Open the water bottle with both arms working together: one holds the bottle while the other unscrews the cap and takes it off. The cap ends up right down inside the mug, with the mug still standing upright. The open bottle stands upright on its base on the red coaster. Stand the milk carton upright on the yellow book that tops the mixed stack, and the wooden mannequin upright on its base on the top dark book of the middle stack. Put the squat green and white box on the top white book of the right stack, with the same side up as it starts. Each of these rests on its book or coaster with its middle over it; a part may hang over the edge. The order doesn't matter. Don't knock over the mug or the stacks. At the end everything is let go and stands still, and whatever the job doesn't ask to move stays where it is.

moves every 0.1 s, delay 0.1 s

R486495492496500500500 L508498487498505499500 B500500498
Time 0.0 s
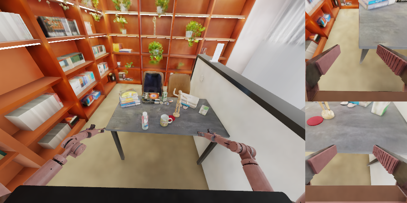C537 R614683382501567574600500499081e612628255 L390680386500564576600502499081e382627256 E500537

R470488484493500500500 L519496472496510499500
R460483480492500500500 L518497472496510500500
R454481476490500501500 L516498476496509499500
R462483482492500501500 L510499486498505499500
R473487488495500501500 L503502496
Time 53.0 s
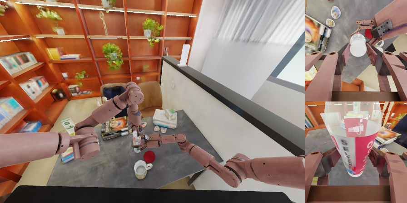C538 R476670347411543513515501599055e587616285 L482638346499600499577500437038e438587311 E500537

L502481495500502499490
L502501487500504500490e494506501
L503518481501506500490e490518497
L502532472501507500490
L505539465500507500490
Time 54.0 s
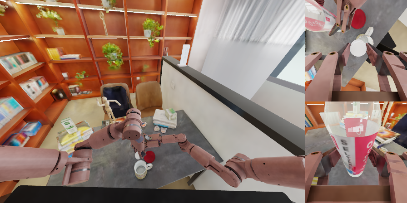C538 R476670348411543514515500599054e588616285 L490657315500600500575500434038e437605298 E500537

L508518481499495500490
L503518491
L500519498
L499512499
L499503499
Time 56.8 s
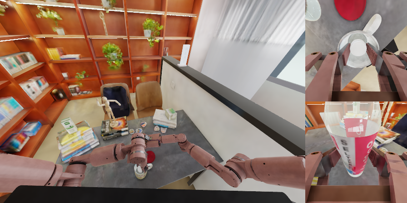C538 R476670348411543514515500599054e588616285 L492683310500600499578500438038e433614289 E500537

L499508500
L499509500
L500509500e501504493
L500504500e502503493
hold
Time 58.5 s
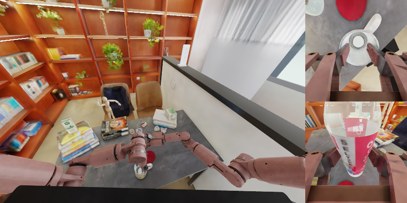C538 R485665344409542506507500600054e595618286 L491676310499600500578501437043e435613288 E500537

R540497480500489499490 L498453502
R534503481500489500490 L494463503
R521511488500493500490 L483470505
R510518495500497499490 L474473507e485499516
R504520498 L476480506501500499500e483498517
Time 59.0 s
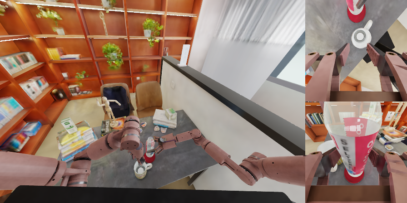C538 R500668336410543492491500600054e607619288 L485656311499600499578500437043e438609291 E500537

R501520500 L480484506
R500511500 L489492503
L498498501
hold
hold
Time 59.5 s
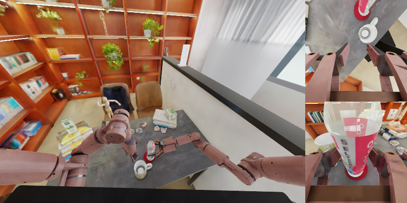C538 R501674334410543491490501600054e605619288 L478651313500600501578500437043e434609296 E500537

R500501500
R500502500
R500503500
R500503500
R500502500
R500502500
R500500500
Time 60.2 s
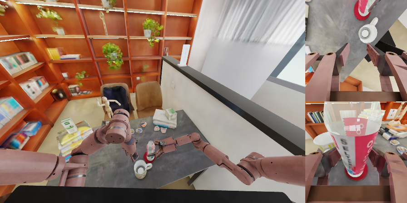C538 R500675334410543491491502600054e604619288 L478651313500600501578500437043e434609296 E500537

R500500500
hold
hold
R500501500500500500528
R500500500500500500528
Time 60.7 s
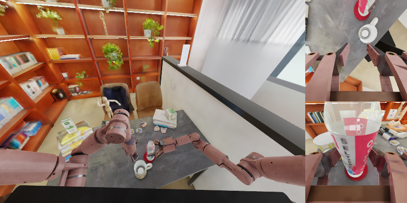C538 R500675334410543491490501600057e604619288 L478651313500600501578500437043e434609296 E500537

R500500500500500500524
R500501500500500500507
hold
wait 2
R516493501
R531485503
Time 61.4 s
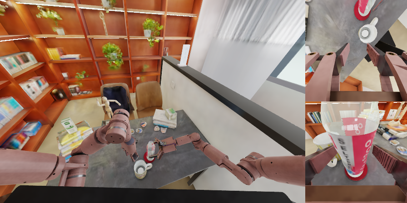C538 R501674335410543491490501600080e606619288 L478651313500600501578500437043e434609296 E500537

R541483505
R545482505
R535491505
R524500503
R512501501
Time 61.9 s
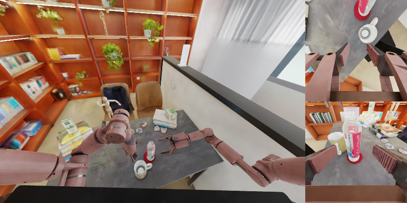C538 R520666338410543491491501600080e620620287 L478651313500600501578500437043e434609296 E500537

R503501500
hold
hold
hold
hold
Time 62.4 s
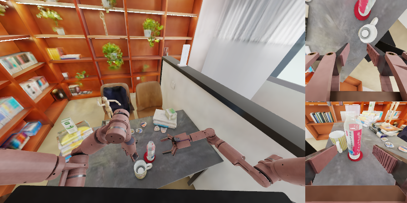C538 R522667338410543491491501600080e622620286 L478651313500600501578500437043e434609296 E500537

hold
hold
hold
hold
hold
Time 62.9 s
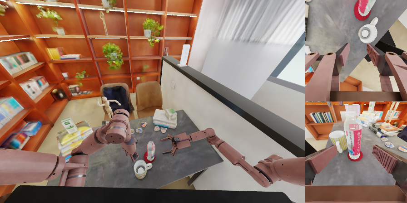C538 R522667338410543491491501600080e622620286 L478651313500600501578500437043e434609296 E500537

hold
hold
hold
hold
hold
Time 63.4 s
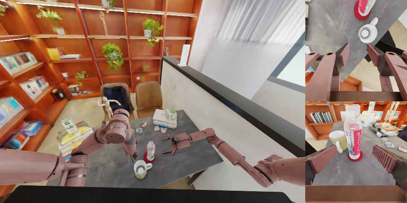C538 R522667338410543491491501600080e622620286 L478651313500600501578500437043e434609296 E500537

done
